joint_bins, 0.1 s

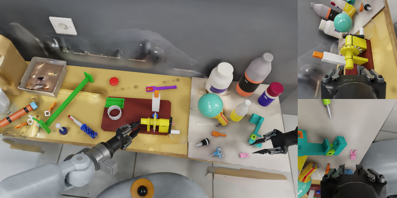R joints 49 -13 -113 81 -149 -27 73, 238 -469 70, 10 64 -76, -99 15 0, 30. L joints 8 -38 76 -110 11 10 -11, 428 -41 89, 51 -76 -40, -49 13 -86, 36. Camera 84 -4 991, 45 -10 -89, -23 -97 0

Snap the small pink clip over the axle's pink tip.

128 128 127 127 128 127 127 74 128 128 128 128 128 128 128 90
